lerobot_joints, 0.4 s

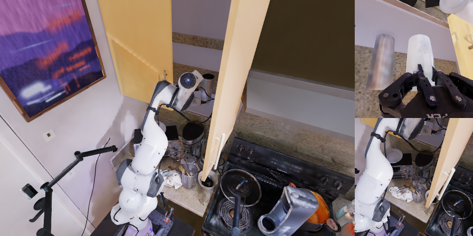R joints 52 -15 -49 -75 8 113 -26, 598 -19 758, 71 33 -63, -41 91 1, 14. Camera -270 -412 1354, 67 36 -66, 47 -88 0
{"j1.pos": 52.3, "j2.pos": -15.4, "j3.pos": -48.9, "j4.pos": -75.2, "j5.pos": 8.5, "j6.pos": 112.6, "j7.pos": -26.3, "grip.pos": 17}

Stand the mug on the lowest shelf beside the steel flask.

{"j1.pos": 52.5, "j2.pos": -9.5, "j3.pos": -52.1, "j4.pos": -75.4, "j5.pos": 11.5, "j6.pos": 117.8, "j7.pos": -27.8, "grip.pos": 0}
